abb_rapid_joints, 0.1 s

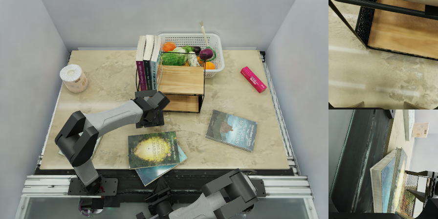R joints 116 116 59 -31 65 -2, 15 14 40, 81 41 -42, 38 19 91, 50. L joints -46 99 68 -42 -20 -50, 262 75 63, 44 4 -90, 13 -99 2, 70. Camera -154 8 959, 49 0 -87, 1 -100 0
T_ROB_R: MoveAbsJ [116.0,115.7,58.9,-31.0,65.1,-2.4], vmax, fine, tool0;
T_ROB_R: g_MoveTo 50.3;
T_ROB_L: MoveAbsJ [-45.8,99.4,68.1,-41.8,-20.1,-50.5], vmax, fine, tool0;
T_ROB_L: g_MoveTo 69.8;

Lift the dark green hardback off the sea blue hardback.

T_ROB_R: MoveAbsJ [116.1,115.8,58.7,-31.2,65.2,-2.4], vmax, fine, tool0;
T_ROB_R: g_MoveTo 50.0;
T_ROB_L: g_MoveTo 70.1;
